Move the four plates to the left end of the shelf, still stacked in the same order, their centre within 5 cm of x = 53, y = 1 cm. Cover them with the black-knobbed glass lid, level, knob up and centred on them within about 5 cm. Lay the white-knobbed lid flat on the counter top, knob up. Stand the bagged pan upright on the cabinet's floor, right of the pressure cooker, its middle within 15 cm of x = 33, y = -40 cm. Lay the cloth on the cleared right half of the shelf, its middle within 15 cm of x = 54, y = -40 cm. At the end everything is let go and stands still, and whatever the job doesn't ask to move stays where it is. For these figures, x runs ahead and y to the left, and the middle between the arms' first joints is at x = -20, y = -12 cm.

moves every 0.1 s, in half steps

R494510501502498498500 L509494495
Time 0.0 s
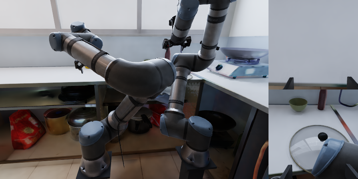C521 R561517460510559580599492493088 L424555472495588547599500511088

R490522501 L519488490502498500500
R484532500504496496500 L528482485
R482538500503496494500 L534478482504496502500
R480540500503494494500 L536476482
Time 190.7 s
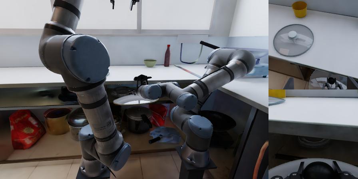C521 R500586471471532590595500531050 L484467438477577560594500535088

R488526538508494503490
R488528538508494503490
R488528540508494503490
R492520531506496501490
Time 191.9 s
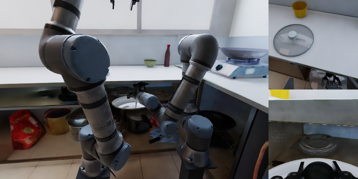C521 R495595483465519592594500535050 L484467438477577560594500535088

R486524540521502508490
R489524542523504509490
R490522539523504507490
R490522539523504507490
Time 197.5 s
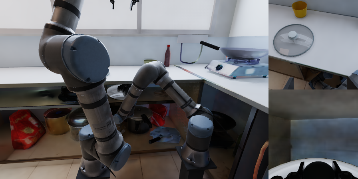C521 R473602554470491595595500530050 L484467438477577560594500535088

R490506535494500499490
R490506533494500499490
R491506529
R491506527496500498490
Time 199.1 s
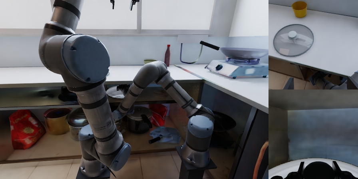C521 R470606563470501596596500530050 L484467438477577560594500535088

R499502508496500498490
R499502508
R499502508496500500490
R499502508496500500490
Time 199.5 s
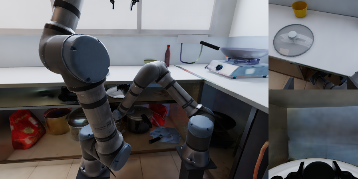C521 R469606564470502595595499530050 L484467438477577560594500535088

R499500508494500501490
R497502508
R499502506
R498502504
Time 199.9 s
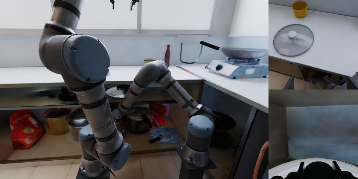C521 R469606565470504595596500530050 L484467438477577560594500535088

hold
hold
hold
R500502502500500498528
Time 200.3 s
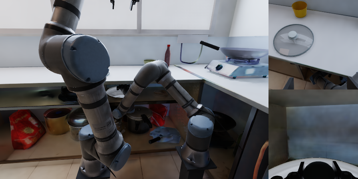C521 R469606565470505595596500530050 L484467438477577560594500535088

R500502502500500498528
R500502500500500498528
R500502500500500498528
R500500500500500500523
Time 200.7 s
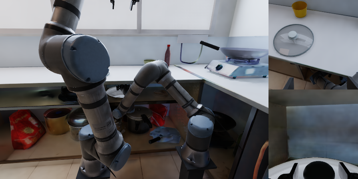C521 R469607565470505595595500530074 L484467438477577560594500535088

R500500500500500500508
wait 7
R505500487
R507498477
R510498467
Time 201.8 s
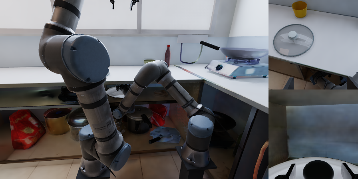C521 R470607564470505595596500530078 L484467438477577560594500535088

R511496458
R513496454
R515496452
R515496452
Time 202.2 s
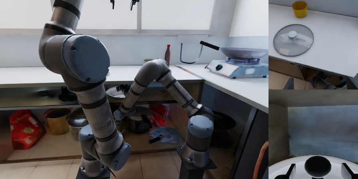C521 R471606560470505595596500530078 L484467438477577560594500535088

R515496452
R515496452
R515498452
R515498452
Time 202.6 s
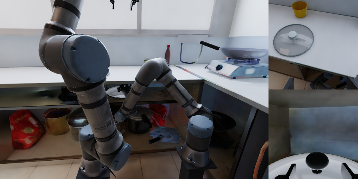C521 R473606554470505595596500530078 L484467438477577560594500535088

R515498452
R515498452
R515498452502500502500
R515498452
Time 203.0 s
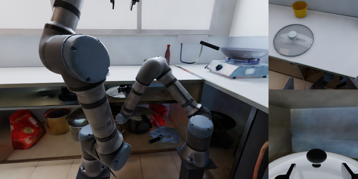C521 R475606548470505595596500530078 L484467438477577560594500535088

R513500452
R513500452
R515500452
R515498452
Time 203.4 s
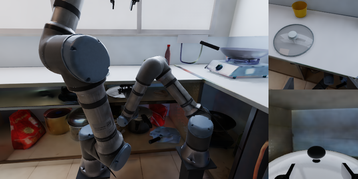C521 R476606542470504595596500530078 L484467438477577560594500535088

R515498452
R514498450
R514498450502500500500
R514500450
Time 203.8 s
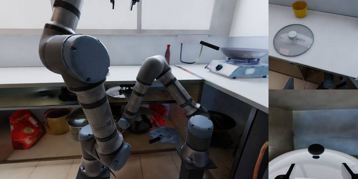C521 R478606536470504595596500530078 L484467438477577560594500535088

R515500452
R510500465
R510500467
R508498469
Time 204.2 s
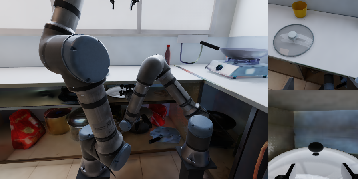C521 R480606532470503595596500530078 L484467438477577560594500535088

R508498469
R508498469502500502500
R509500471
R509500473
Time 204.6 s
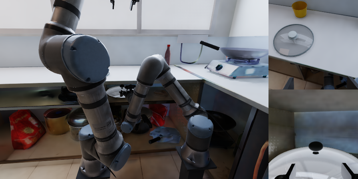C521 R481606528470503595596500530078 L484467438477577560594500535088

R507500475
R507500477
R506500479
R506500481
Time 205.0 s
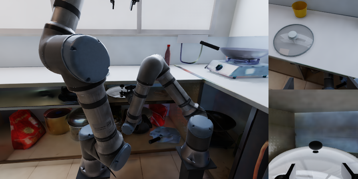C521 R482606525470502596596500530078 L484467438477577560594500535088

R504500481
R504500483
R504498485
R503498488
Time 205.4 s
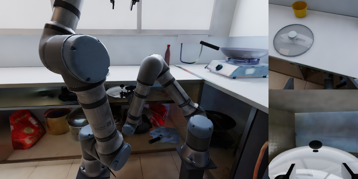C521 R482606523470502596596500530078 L484467438477577560594500535088

R503498488
R503500490
R503500490
R503500490
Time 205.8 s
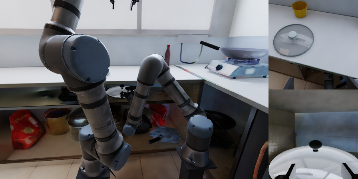C521 R483606522470502596596500530078 L484467438477577560594500535088

R503500492
R501500492
R501500492
R501500492
